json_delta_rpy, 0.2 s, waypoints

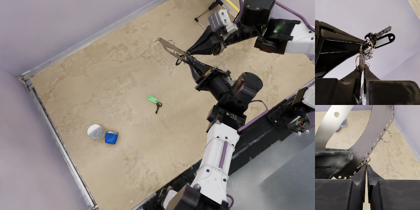R 362 -5 256, 32 93 -19, 94 -30 15, 2. L 330 13 270, 96 -9 -26, -12 73 -67, 5. Camera 159 252 809, 20 -14 -97, -55 -83 0

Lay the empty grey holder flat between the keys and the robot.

{"right": {"position": {"x": -0.1, "y": -1.6, "z": 2.1}, "rotation": {"roll": -0.2, "pitch": -0.4, "yaw": -0.6}, "grip": 0.00}, "left": {"position": {"x": 0.8, "y": 1.1, "z": 0.1}, "rotation": {"roll": 0.0, "pitch": -0.1, "yaw": 0.4}, "grip": 0.00}}
